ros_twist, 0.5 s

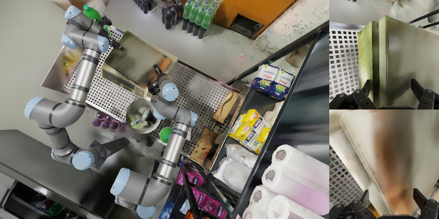R 725 176 292, 33 49 -81, 30 76 58, 88. L 711 474 286, 14 -59 -80, 0 -81 59, 82. Camera 493 -39 1333, 6 5 -100, 58 -81 -1

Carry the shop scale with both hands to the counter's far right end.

right_twist: {linear: {x: 0.016, y: -0.030, z: -0.002}, angular: {x: 0.00, y: 0.00, z: 0.00}}
right_gripper: {position: 0.088}
left_twist: {linear: {x: 0.014, y: -0.031, z: -0.001}, angular: {x: 0.00, y: 0.00, z: 0.00}}
left_gripper: {position: 0.082}
